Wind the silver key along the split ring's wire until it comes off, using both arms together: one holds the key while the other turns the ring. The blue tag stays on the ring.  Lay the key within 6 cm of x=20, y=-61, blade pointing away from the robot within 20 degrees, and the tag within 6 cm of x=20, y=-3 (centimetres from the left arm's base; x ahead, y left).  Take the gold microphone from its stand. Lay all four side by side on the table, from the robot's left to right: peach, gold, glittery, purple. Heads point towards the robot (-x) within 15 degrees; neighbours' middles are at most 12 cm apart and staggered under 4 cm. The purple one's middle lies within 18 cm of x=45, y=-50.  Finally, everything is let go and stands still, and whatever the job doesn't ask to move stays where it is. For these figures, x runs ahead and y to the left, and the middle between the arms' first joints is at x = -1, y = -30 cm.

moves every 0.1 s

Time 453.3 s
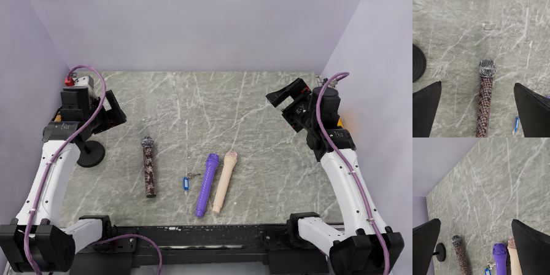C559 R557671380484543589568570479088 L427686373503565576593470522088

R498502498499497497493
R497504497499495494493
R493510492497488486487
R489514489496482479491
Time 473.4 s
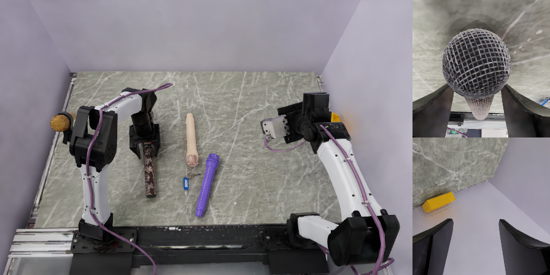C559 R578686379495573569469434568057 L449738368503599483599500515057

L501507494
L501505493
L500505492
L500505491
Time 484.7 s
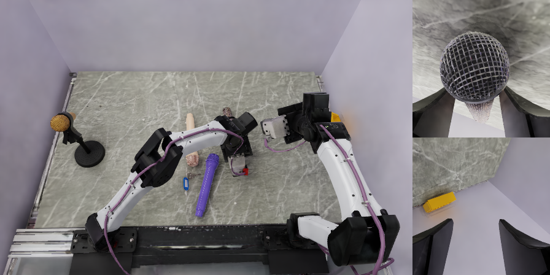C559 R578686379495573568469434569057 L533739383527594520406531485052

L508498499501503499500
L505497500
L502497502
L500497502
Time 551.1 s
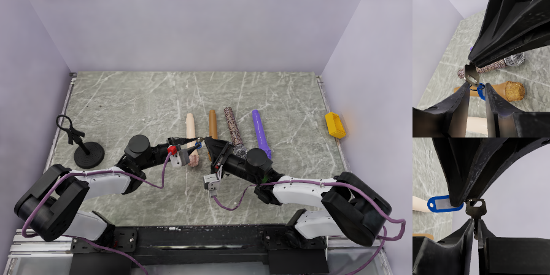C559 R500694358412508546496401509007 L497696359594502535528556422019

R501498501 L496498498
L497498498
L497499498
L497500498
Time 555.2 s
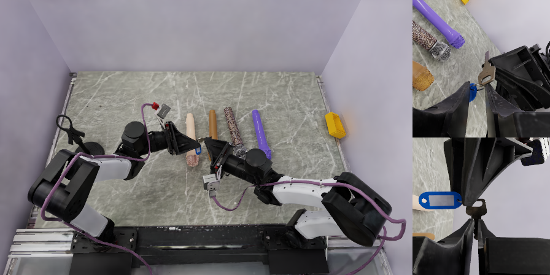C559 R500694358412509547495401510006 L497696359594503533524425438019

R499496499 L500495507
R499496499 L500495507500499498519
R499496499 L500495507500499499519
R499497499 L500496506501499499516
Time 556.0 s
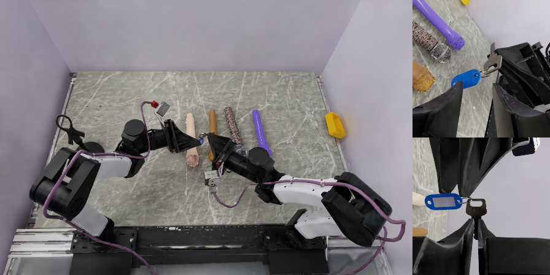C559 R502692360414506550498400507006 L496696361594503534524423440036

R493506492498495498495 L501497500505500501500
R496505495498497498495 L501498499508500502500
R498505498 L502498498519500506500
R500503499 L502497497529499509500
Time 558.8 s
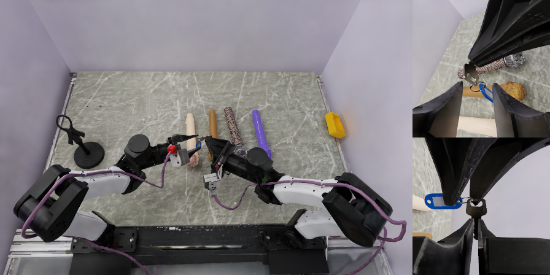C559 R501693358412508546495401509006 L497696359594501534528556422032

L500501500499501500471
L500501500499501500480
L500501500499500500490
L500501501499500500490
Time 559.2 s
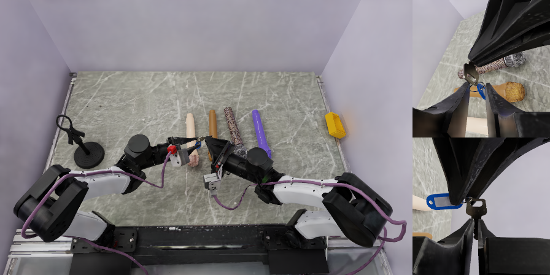C559 R501693358412508546495401509006 L497696359594501534528556422019

L500501501499500500490
L500501501496500499490
L500500501492500497490
L499500502481500493490
L498499502471500490490
L499499502461501486490
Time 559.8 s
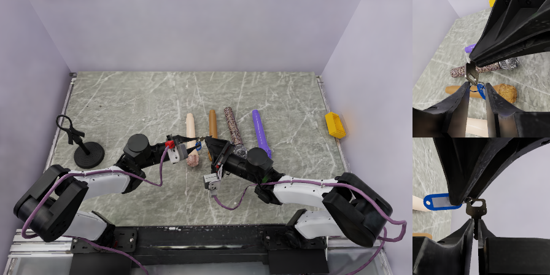C559 R500693358412508546495400509006 L497696359594501535531543415019

L499500503453502484490
L500501503448502482490
L501502502446502482490
L501503502446501483490
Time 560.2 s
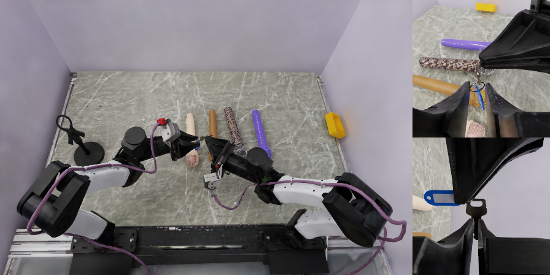C559 R501693358412508547496400509006 L497695360594500534534498406019

L500503502448501483490
L500503501455501485490
L500502501461501487490
L500501502470500491490
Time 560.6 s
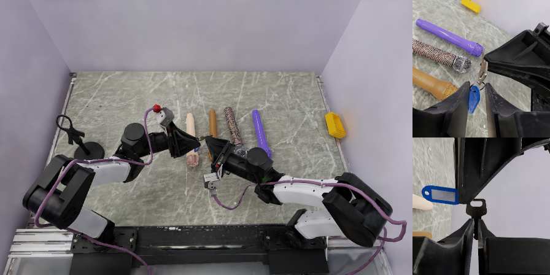C559 R501693358412508547495401509006 L497695360594500534531460414019

L500501502477500494490
L500501502485500496490
L500501503490501498490
L500501503494501499490
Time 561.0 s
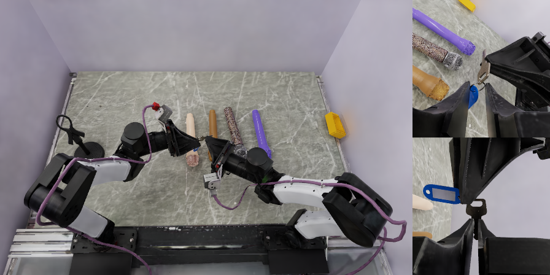C559 R501693358412508547495401509006 L497695359594501534529445422019

L500501503496501500490
L500501503497500500519
L500501503498500500519
L500501503498500500516
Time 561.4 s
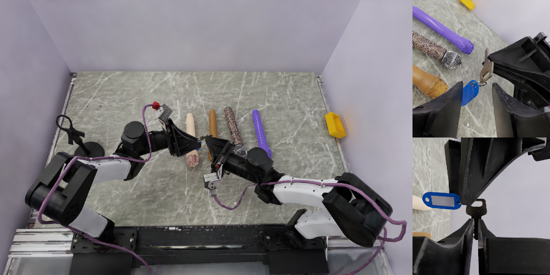C559 R501693358412507547496400508006 L497696360594502534528442423036

L500499502
R500503500 L500498500
R500503500 L501498499
R500503500 L501499499
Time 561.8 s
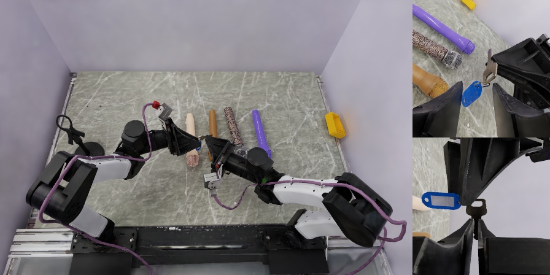C559 R501693358412507547496400508006 L497696361594502534529441424037

R499503499 L501498498505500501500
R499503499 L502498498508500503500
R500503500 L503498497519500507500
R500503500 L502498498529500510500
R500503500 L503496497541500513500
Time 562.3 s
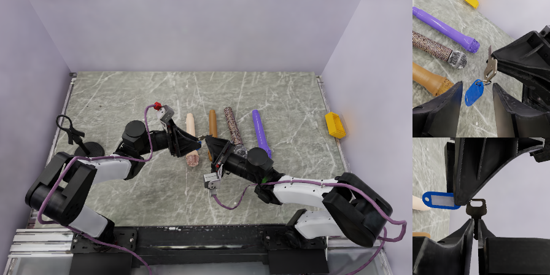C559 R501693358412507547496400508006 L497697360594503533530450419037

R500503499 L503495496549499516500
R500503500 L501497497553498518500
R500503500 L498501497554498519500
R500503500 L496505499551497519500
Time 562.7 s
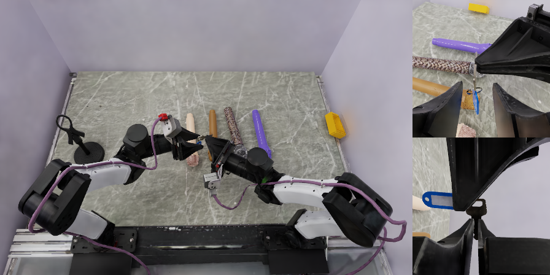C559 R501693358412507547496400508006 L499694359595500531531501405037

R500503500 L496507500549497518500
R500502500 L497507499543497516500
R500502500 L497504499538497514500
R500502500 L497500499530497510500
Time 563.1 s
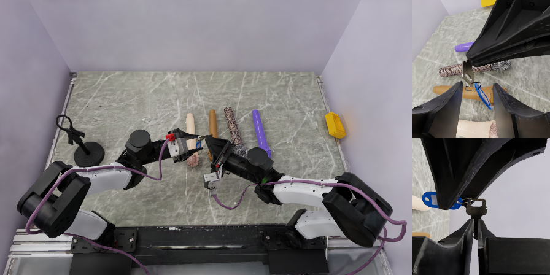C559 R501693358412507547496400508006 L499697359595503531528539412037

R500502500 L496497499524497507500
R500502500 L496497499516498504500
R500502499 L497497498511498502500
R500502499 L498497497507498501500
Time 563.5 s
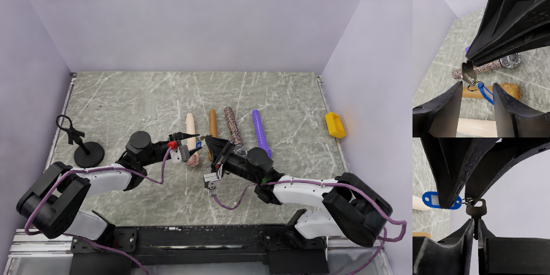C559 R501693358412508547496400508006 L498697360595503532526552419037

L498498496505498500500
L498498496505498500500
L498498497504499499500
L499497499
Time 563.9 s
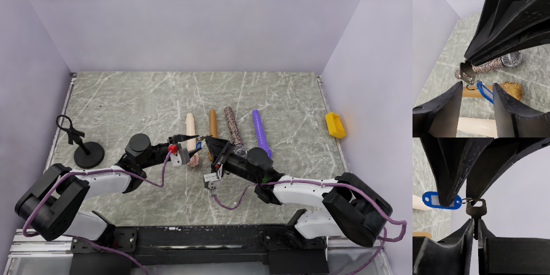C559 R501693358412508547496400509006 L498697359594502533527555421037

L499497500
hold
hold
hold
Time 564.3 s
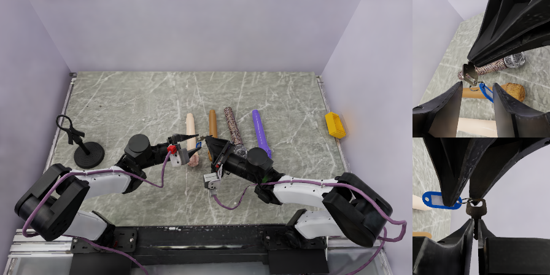C559 R501693358412508547496400509006 L498696359594501534528556422037

hold
L500501500499500500471
L500501500499500500471
L500501500499500501480
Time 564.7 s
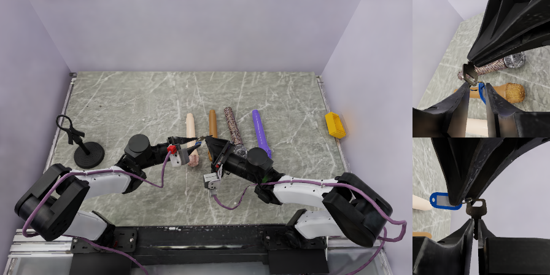C559 R501693358412508547496400509006 L498696359594501534528556422019

L500501500499500501490
L500501500499500501490
L500502500499500501490
L500503500495500499490
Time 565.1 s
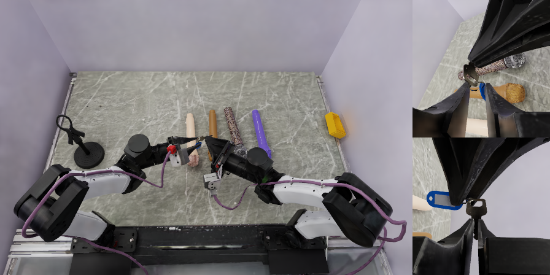C559 R501693358412508547496400509006 L498696359594501534528556422019

L500502501492500498490
L499500502481501494490
L498499503471501490490
L497498505460501486490
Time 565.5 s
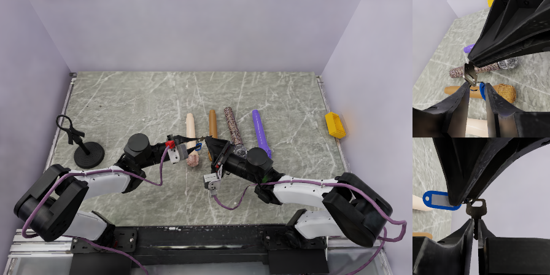C559 R501693358412509546495401509006 L497696359594501534530542415019

L498498505453501484490
L499498505449501482490
L501500504447502481490
L501501503447502482490
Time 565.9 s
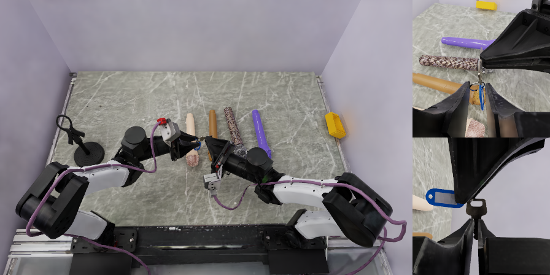C559 R501693358412508546495401509006 L496695360594501535534503406019

L501501503449502482490
L501500503456501484490
L501499503462501486490
L501499503472501490490
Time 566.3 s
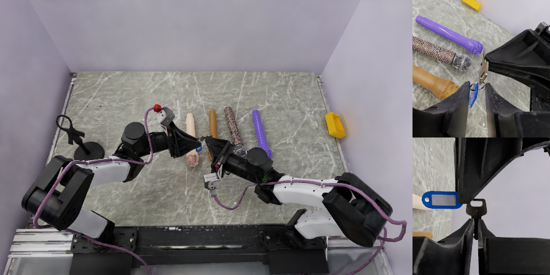C559 R501694358412509547495401509006 L497696360594502534531455416019

L500498504479501492490
L500498504487501495490
L500498504493501497490
L500498504496501498490
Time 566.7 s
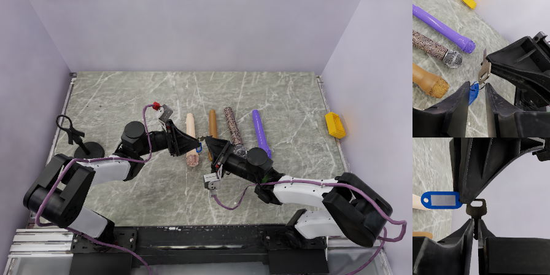C559 R501694358412509547495401509006 L497696359594503534529444423019

L500498504
L500498505499501499519
L500498504500501499519
L500498504500500499516
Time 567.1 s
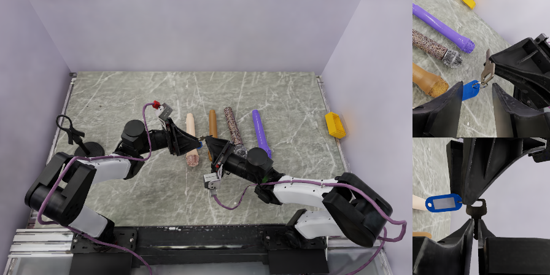C559 R501693358412508547496400509006 L497696360594503534529442424036

L501498501
L501497500
L501497500
L501498500
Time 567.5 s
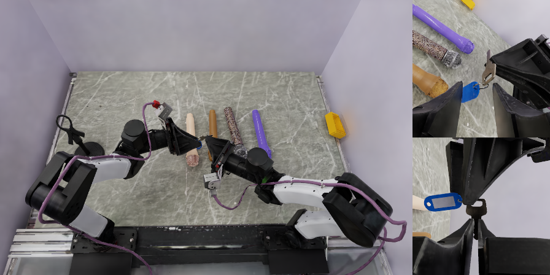C559 R501693358412508547496400508006 L497695361594502533528441424037

L501499500505500501500
L501500499508500503500
L502500498518500507500
L503500498528500510500
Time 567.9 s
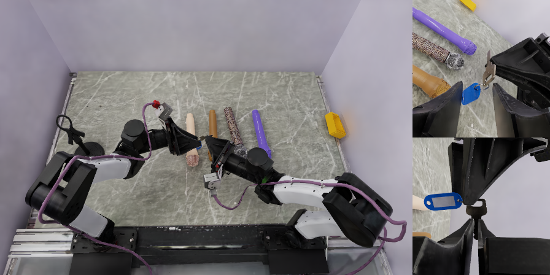C559 R501693358412508547496400508006 L497695361594501533529448420037

L503500497539499514500
L502499496546499517500
L500501497551498518500
L497506497552497520500
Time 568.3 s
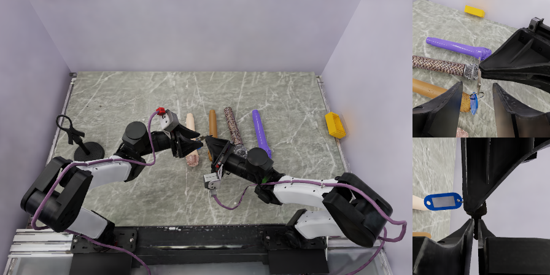C559 R501693358412508547496400508006 L499692360595498531530490405037

L496512497549496520500
L496511498547496520500
L496508499541496517500
L495507499536496515500
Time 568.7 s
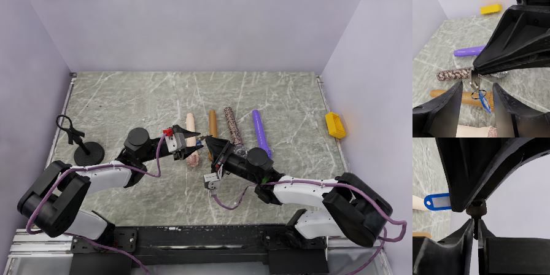C559 R501693358412508547496400508006 L499694360595499531529535411037

L495508499527497512500
L495508498520497509500
L495505498513497506500
L496506496507497504500
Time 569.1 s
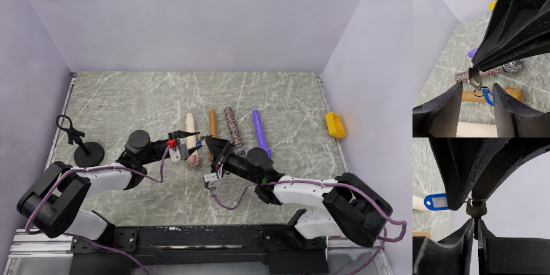C559 R501693358412508547496400508006 L499694360595500531527552419037

L496505496504498503500
L497505496502498502500
L497505495
L497504496
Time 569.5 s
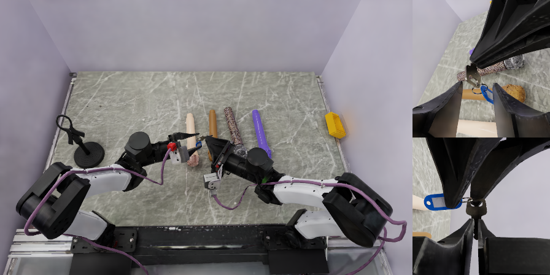C559 R501693358412508547496400509006 L498695360595501532527555421037

L498502497
hold
L500502500
L500503500
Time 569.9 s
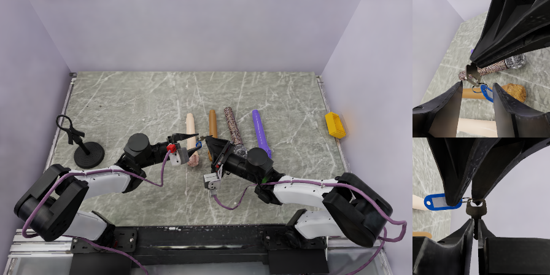C559 R501693358412508547496400509006 L498695359594501534527556422037

L500503500
L500503499
L500503500
L500503500
L500502500
L500502500
L500502500
L500502500
L500502500
L500502500
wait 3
L500501500500500500471
L500501500500500500471
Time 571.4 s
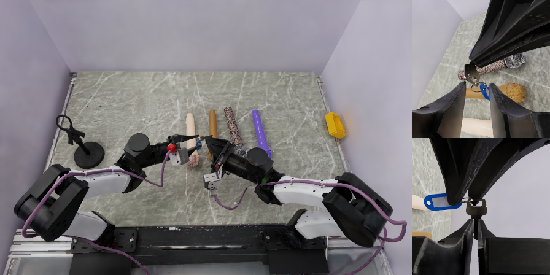C559 R501693358412508547496400509006 L498695359594501534527556422024

L500501500500500500480
L500501500500500500490
L500501500500500500490
L500501500500500500490
L500500500496500499490
L500500500493500498490
